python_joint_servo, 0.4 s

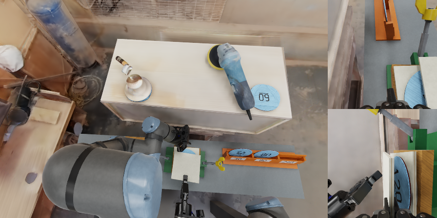R joints 27 -136 -135 -69 32 -106, 236 6 833, 98 -7 -18, -17 2 -98, 7. L joints -95 -125 -129 -19 52 -272, 412 -8 828, -10 -61 -79, -100 7 7, 0. Camera 252 84 1770, 35 5 -94, 6 -100 -3
right.servo_j([0.463, -2.376, -2.363, -1.210, 0.552, -1.855])
right.gripper.move(0.007)
left.servo_j([-1.662, -2.183, -2.253, -0.328, 0.908, -4.744])
left.gripper.move(0.000)

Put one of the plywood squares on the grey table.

right.servo_j([0.462, -2.361, -2.368, -1.223, 0.551, -1.856])
right.gripper.move(0.000)
